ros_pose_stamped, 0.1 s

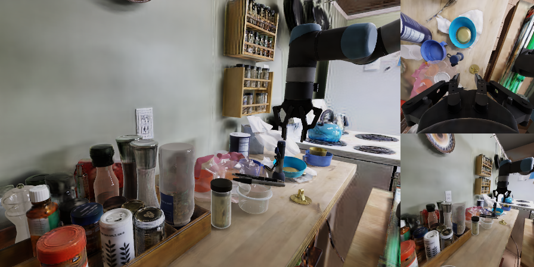R 329 89 188, 1 0 -100, -97 -23 -1, 40. Camera 91 744 320, 68 -71 -20, -72 -69 1
pose: {position: {x: 0.3295, y: 0.0885, z: 0.1878}, orientation: {x: -0.786, y: 0.619, z: -0.001, w: 0.004}}
gripper: {position: 0.0396}

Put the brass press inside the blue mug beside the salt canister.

pose: {position: {x: 0.3083, y: 0.1003, z: 0.1150}, orientation: {x: -0.786, y: 0.618, z: 0.000, w: 0.003}}
